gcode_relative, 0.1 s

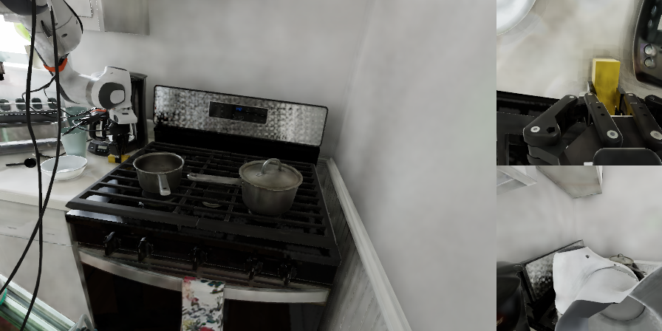R 580 220 19, -3 8 -100, 90 43 1, 28. Camera -107 -603 480, 85 34 -41, 41 -91 10

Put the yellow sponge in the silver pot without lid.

G91 G1 X-2.7 Y1.4 Z15.0 A0.0 B0.0 C0.0 S0.0
